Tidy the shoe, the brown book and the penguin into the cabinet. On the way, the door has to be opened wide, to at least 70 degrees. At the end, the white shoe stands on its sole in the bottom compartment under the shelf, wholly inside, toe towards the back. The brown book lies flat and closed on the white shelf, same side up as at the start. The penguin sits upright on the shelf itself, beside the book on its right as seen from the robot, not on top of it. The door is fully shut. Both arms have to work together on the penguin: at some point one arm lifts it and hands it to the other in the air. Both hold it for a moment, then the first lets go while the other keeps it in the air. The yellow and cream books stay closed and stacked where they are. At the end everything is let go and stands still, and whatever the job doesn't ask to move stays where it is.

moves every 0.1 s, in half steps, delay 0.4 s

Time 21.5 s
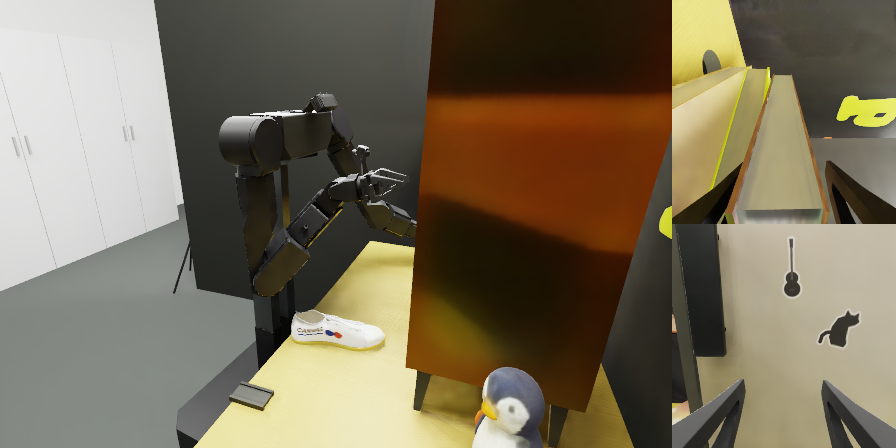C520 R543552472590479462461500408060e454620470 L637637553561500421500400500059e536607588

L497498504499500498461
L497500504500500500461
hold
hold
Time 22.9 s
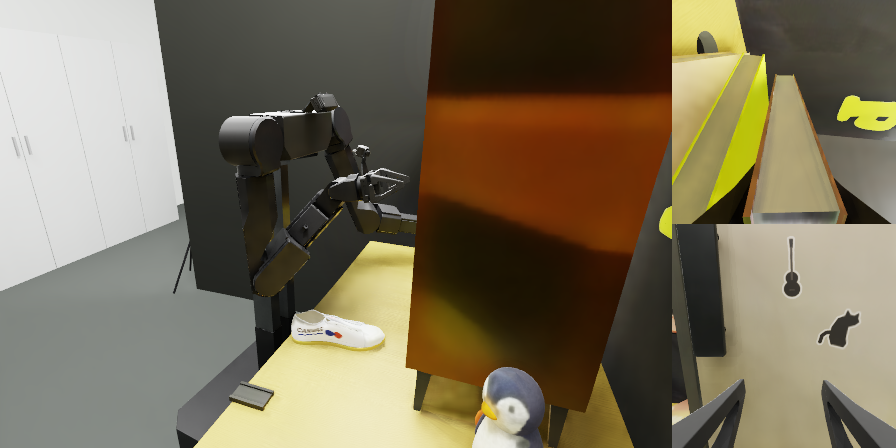C520 R543552472590479462461500408060e454620470 L631628553560507420510400498039e524612590

L427366520498496483490
L428370521498496483490
L425370521498496483490
L423376521501496484490
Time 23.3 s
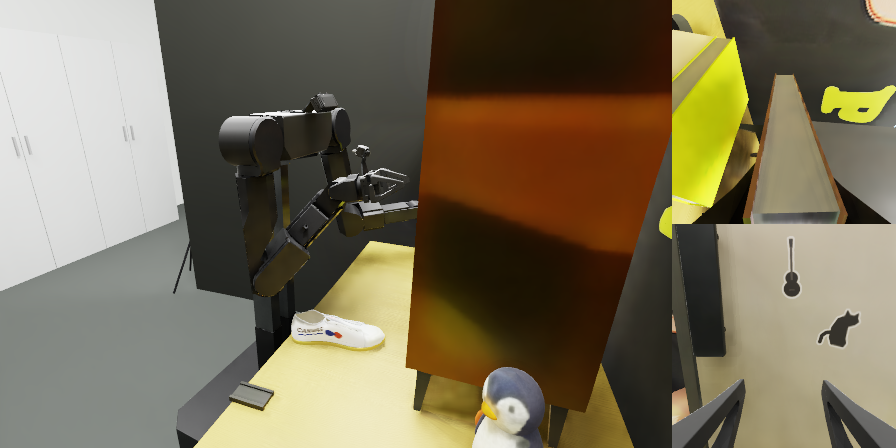C520 R543552472590479462461500408060e454620470 L617611558562506422508400499039e510615594

L421378518501496484490
L420380519499496485490
L420382519501496484490
L421384521502496486490
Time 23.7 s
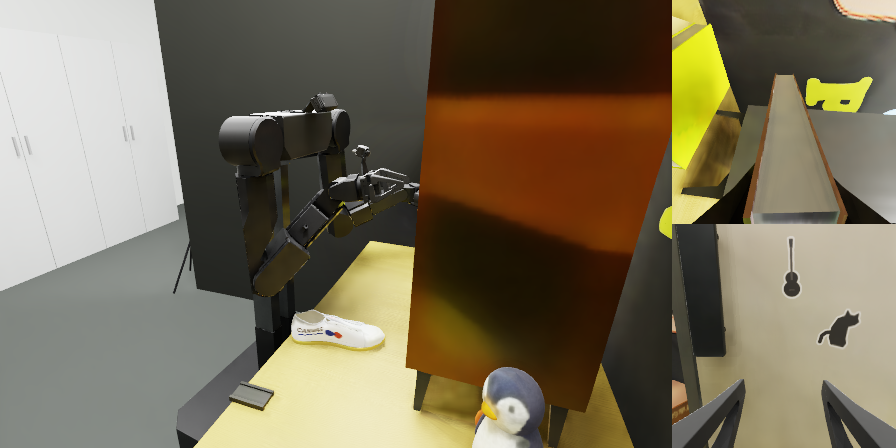C520 R543552472590479462461500408060e454620470 L602594562564505423508400500039e499616595

L449420510502498486490
L482448505505498484490
L500480500504498494490
L501482502502498495490
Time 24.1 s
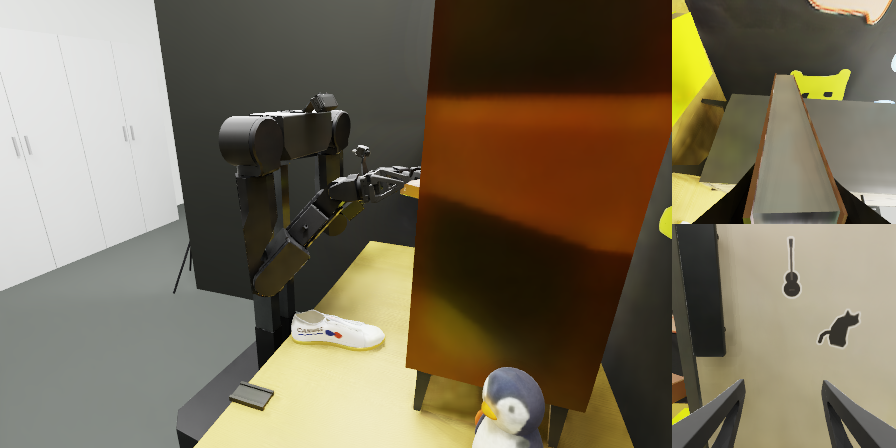C520 R543552472590479462461500408060e454620470 L587578567566503425507400503039e492616598

L501480502501500493490
L500480500503500492490
L501482502502498495490
L502486499
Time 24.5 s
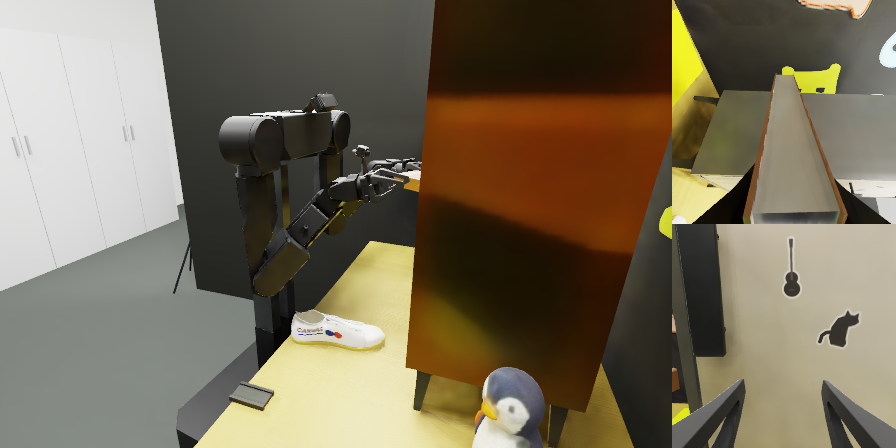C520 R543552472590479462461500408060e454620470 L583572567566501425504400502039e490615598

L502490499
L503492501
hold
hold
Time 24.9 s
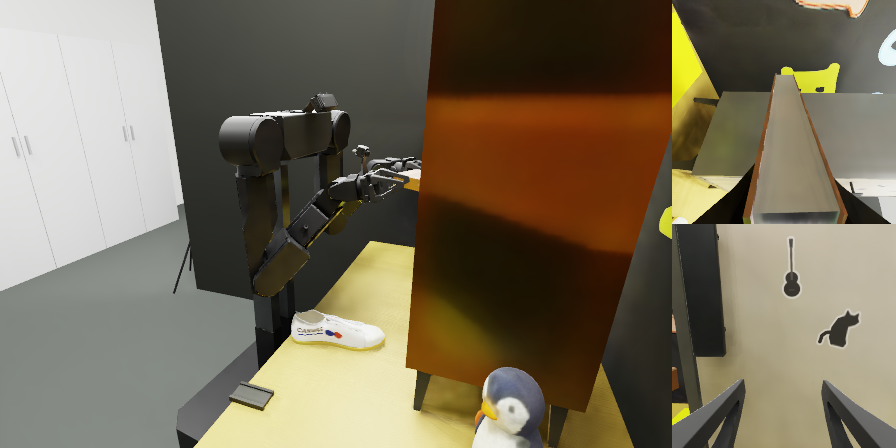C520 R543552472590479462461500408060e454620470 L583570567566501425502400501039e491615599

hold
hold
hold
B496499502
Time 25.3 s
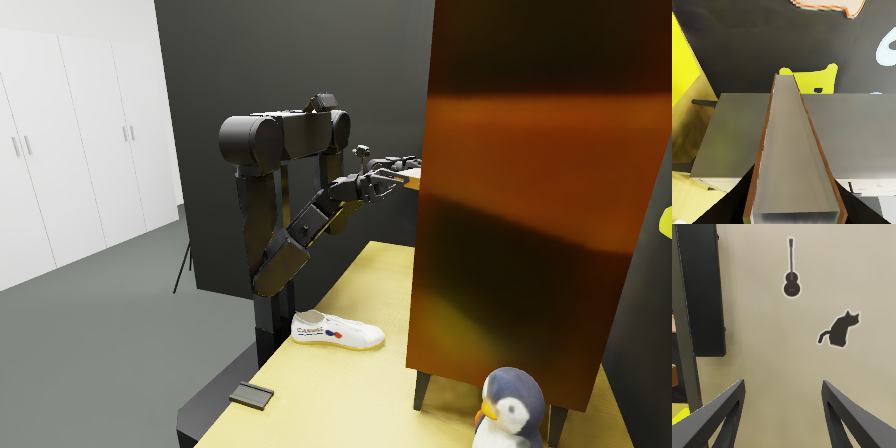C520 R543552472590479462461500408060e454620470 L583570568567500426501400501039e491615599

B491498504
B487496505
B483495506
B481494506
B481493507
B481493507
B481493507
B481493506
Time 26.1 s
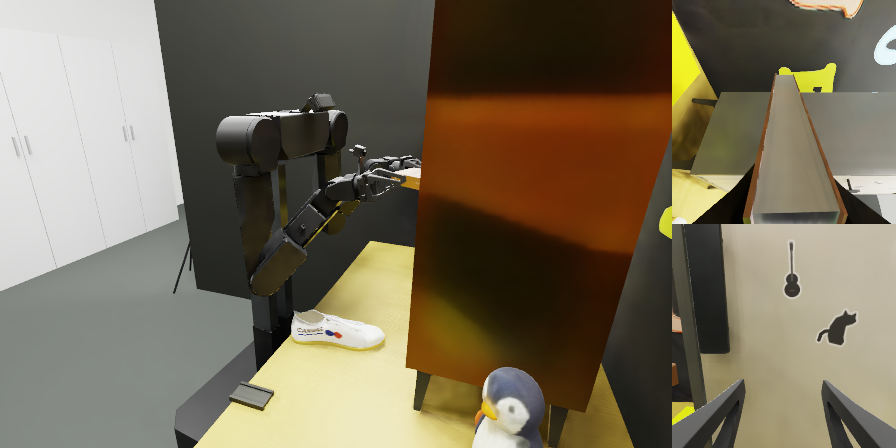C520 R542552473590479463462500408060e452620471 L581569569567500426501400501039e489615600

B481493506
B481493507
B481493507
B481493507
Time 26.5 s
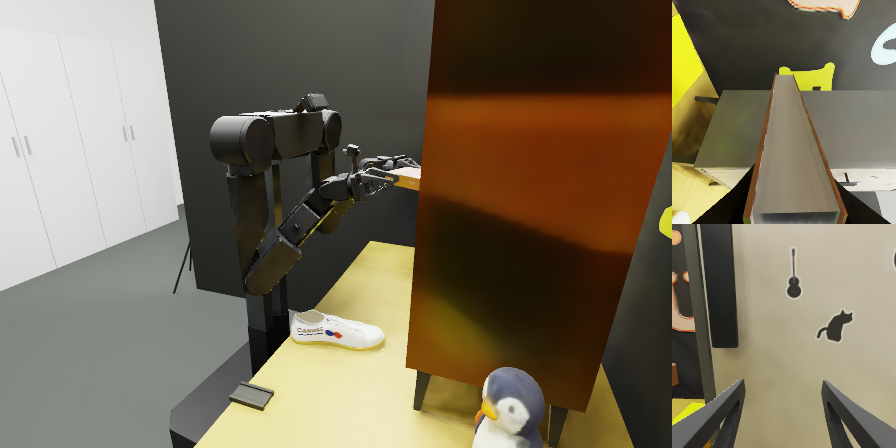C520 R537552475591479464463500407060e447620472 L575569572568500427501400501039e483615601

B481493507
B481493507
B481493506
B481493506
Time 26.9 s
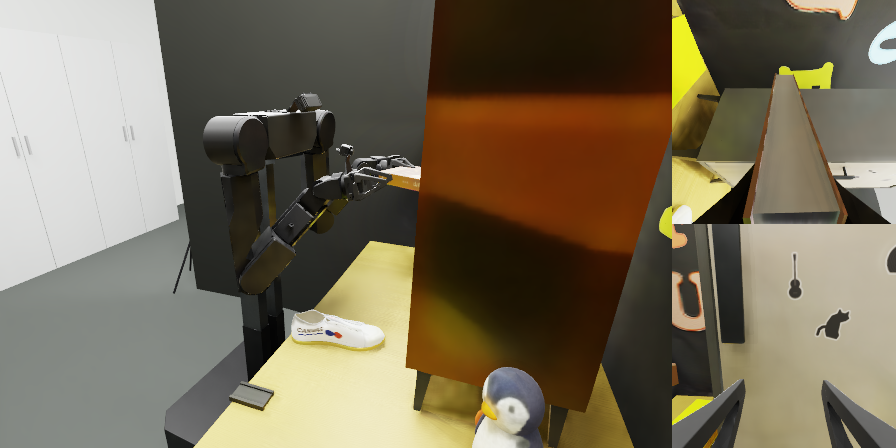C520 R534552477591479465464500407060e444620473 L570569574569500427501400501039e478615602

B481493506
B481493507
B481493507
B481493507
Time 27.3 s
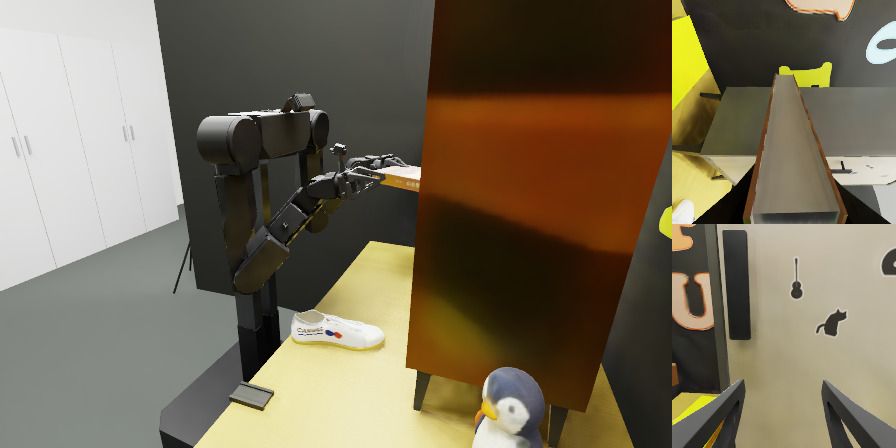C520 R529552479592479466466500406060e439620474 L564569577570500429501400501039e471615604

B481493507
B481493507
B481493506
B481493506
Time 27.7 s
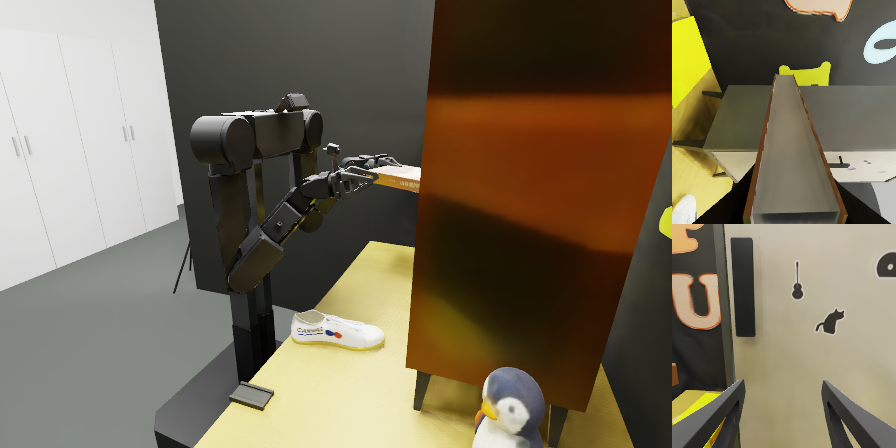C520 R525552481592479468467500406060e435620474 L559569579571500429501400501039e466615605

B481492507
B481492507
B481492507
B481493507
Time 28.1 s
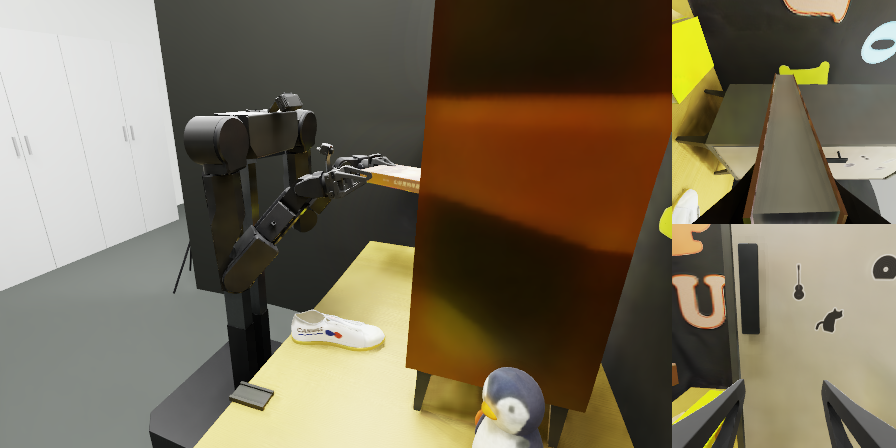C520 R521552483593479469468500405060e431620475 L553569581572500430501400501039e460615606

B481493506
B481493506
B481493506
B481493507
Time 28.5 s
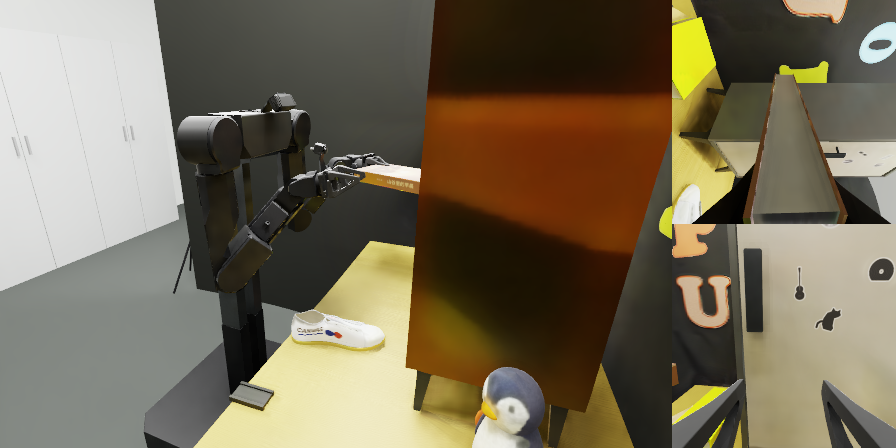C520 R517552485593479470469500405060e427620476 L548569583573500431501400501039e454615607

B481493507
B481493507
B480493507
B480493507
